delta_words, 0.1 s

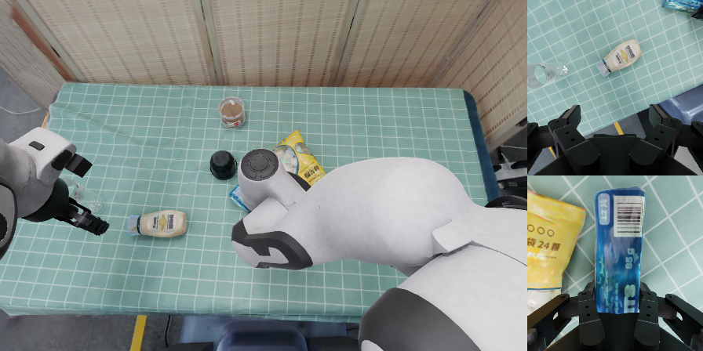R -14 829 228, 0 100 0, -64 0 -77, 44. L -343 559 148, 0 100 0, 89 0 -46, 85. Camera 858, -1 92 38, 100 1 0

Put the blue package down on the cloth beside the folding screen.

R right 1 up 21 near 1 tipaway 0 close 1 L right 0 tipaway 0 open 1
